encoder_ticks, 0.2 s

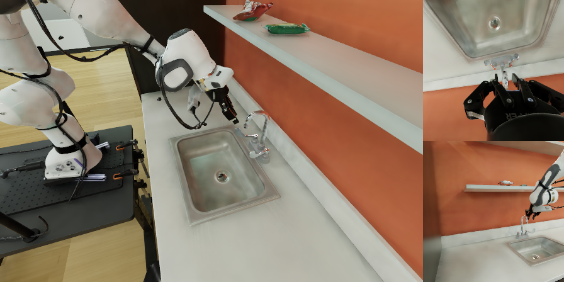R joints -32 11 15 -128 -14 169 7, 645 -178 340, 49 -15 -86, 25 97 -2, 44. Camera 383 -715 778, 21 69 -69, 95 -31 -1
1687,2175,2220,597,1887,3972,2133,44

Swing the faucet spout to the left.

1694,2208,2233,659,1894,3933,2093,44
